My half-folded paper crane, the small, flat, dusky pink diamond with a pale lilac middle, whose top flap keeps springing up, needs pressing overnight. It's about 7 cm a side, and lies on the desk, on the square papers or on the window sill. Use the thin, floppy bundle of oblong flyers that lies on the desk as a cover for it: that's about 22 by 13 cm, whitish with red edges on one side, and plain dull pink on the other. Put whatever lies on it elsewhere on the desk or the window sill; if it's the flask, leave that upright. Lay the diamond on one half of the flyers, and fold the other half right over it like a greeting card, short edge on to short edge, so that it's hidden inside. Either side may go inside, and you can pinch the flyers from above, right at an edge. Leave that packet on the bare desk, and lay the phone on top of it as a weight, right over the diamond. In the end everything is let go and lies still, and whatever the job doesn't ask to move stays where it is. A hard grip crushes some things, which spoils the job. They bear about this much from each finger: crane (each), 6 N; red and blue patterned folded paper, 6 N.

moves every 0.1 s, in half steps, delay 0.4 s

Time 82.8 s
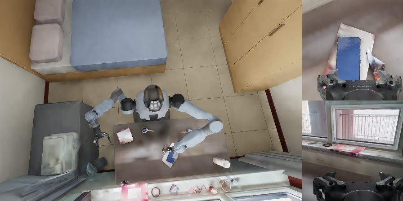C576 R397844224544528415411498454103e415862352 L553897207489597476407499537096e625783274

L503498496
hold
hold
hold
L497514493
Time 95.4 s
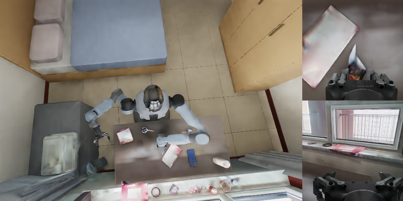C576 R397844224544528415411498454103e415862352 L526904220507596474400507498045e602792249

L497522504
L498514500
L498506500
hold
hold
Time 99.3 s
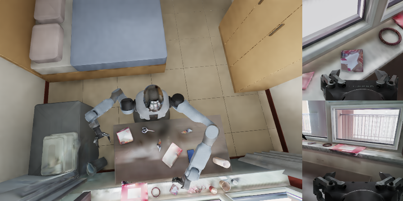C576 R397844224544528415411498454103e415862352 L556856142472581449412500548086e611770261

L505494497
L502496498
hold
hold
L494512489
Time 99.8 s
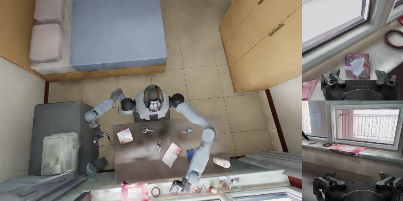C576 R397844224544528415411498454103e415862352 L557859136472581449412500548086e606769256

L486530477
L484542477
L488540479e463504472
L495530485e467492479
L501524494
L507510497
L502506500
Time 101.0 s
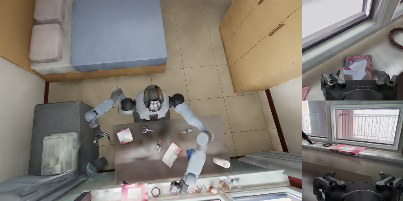C576 R397844224544528415411498454103e415862352 L554868131472581448412500548086e599771250

L498492498500500500495
L496494499500500500495e492488498
L498496500500500500495e492490498
L498496500500502500495
L500498500500500500495
L500498498500500500495
L498498500500500500495
L498498502500500500495
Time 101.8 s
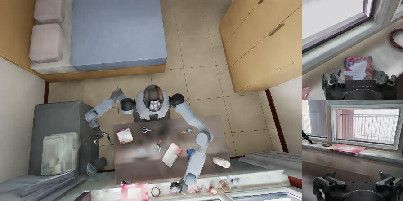C576 R397844224544528415411498454103e415862352 L553867131472581449412500548081e597770250

L500500500500500500495
hold
hold
hold
hold
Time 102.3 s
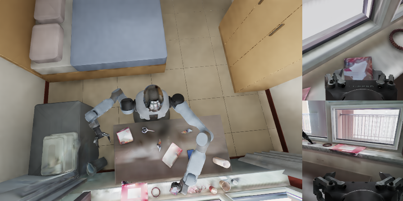C576 R397844224544528415411498454103e415862352 L553867131472581448412500548073e597770250

hold
L499482506
L498462510
L500454510
L500458510e495458515
L498478510e492468509
L500490502
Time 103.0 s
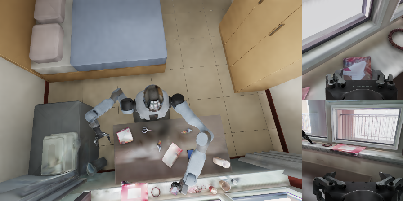C576 R397844224544528415411498454103e415862352 L553865132472581449412500548071e597769251

hold
hold
hold
hold
L500518492500500500512
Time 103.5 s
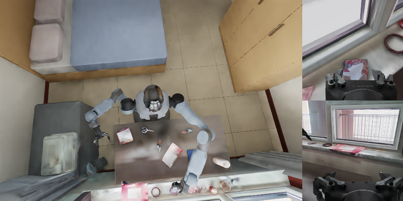C576 R397844224544528415411498454103e415862352 L553859133472581448412500548071e597763253

L499534484500502500512
L501542486500502500509
L507534487
L505526493e482502488
L501522496e480496490
L502510498
L504504501
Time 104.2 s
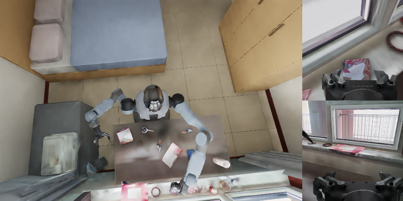C576 R397844224544528415411498454103e415862352 L553865131471581449413500549082e595766250

L504504503
L504504503
L504504503
L504504503
L504504503
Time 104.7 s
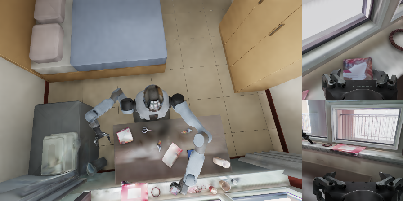C576 R397844224544528415411498454103e415862352 L553868130471581448413500549083e593767248

L504504503
L502504502
L502504502
L502504502
L502504502
L502504502
L502504502
L502504502
L502504502
L502498502
L502492502
L502492502500500500495
L498492498500500500495
L499492496500500502495
L499494496498500502495
L497494495498500502495
L497494495498500500495
L496494497500500500495
L498496498500500500495
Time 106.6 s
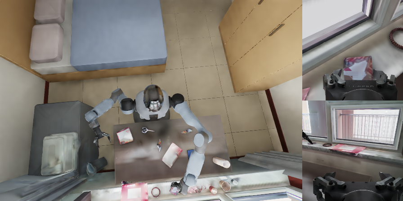C576 R397844224544528415411498454103e415862352 L554867131472581449413500549078e593766249

L498496498
L498496498
L498496498
hold
hold
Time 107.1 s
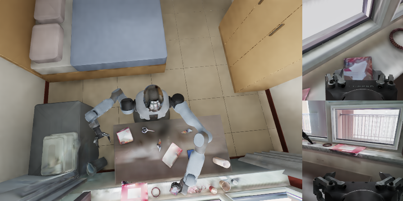C576 R397844224544528415411498454103e415862352 L554867131472581449413500549073e593766249

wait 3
L498492500
L498486500
L499472506
L497466514
L499466514
L500474512e492468511
L500488508e489476506
L502498502
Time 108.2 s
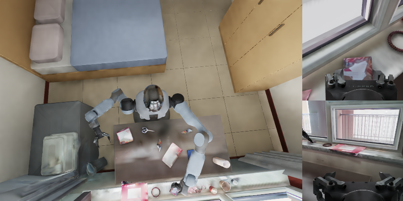C576 R397844224544528415411498454103e415862352 L553863131472581449413500549073e593764250

L500504502
hold
hold
hold
hold
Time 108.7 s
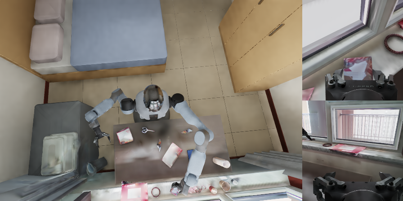C576 R397844224544528415411498454103e415862352 L553859133472581449413500549073e593758253

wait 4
L498500522
L496500544
L488500581500504502500
L481504608500506502500
L480516624502508500500
L475524628502510500500
L477540618502508500500
L479552610502508500500
L481572596502508500500
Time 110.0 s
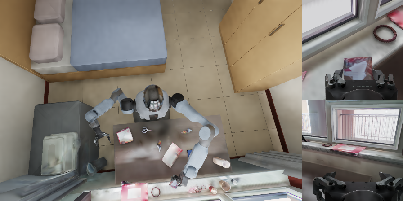C576 R397844224544528415411498454103e415862352 L551859149471580448413500550073e601753261

L486586585502506500500
L488608573502506500500
L489620565502506500500e523570476
L494618552502506498500e518578471
L494608540
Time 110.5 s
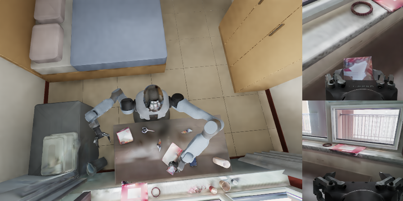C576 R397844224544528415411498454103e415862352 L547872174467580450417501556073e609753269

L497584518
L501570506
L503544496
L503528496
L501510494
